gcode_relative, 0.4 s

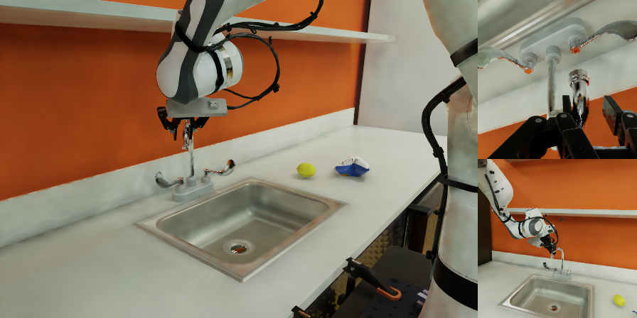R 710 -108 316, 46 -26 -85, 50 87 1, 38. Camera -19 498 526, 63 -72 -29, -75 -66 0

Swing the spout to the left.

G91 G1 X-0.1 Y0.0 Z-0.3 A0.0 B0.0 C0.0 S37.1
